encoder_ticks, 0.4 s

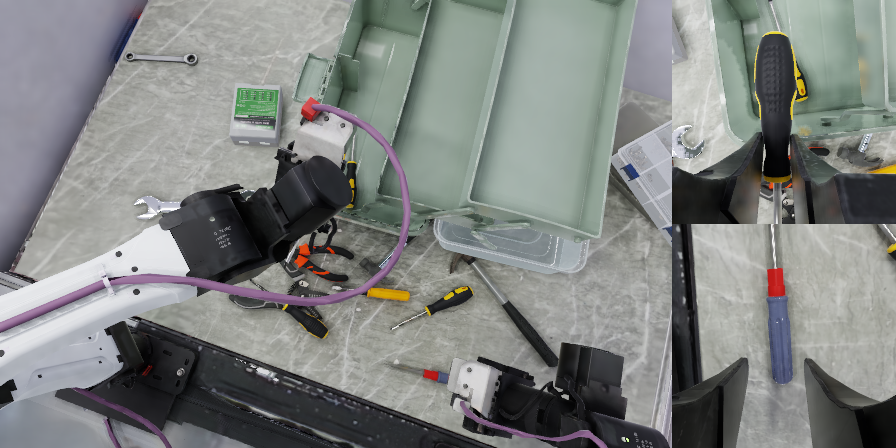R joints 4 61 32 -61 -35 -87, 130 -226 63, -3 57 -82, 100 4 -1, 41. L joints -41 86 68 -32 -25 -29, 324 90 172, 72 -8 -69, -7 -100 5, 20. Camera 160 16 763, 20 6 -98, 33 -95 1
2099,2737,2418,1349,1653,1059,41,1579,3031,2824,1687,1767,1713,20

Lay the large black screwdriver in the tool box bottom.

2102,2725,2418,1350,1658,1066,41,1638,3144,2929,1768,1771,1660,0
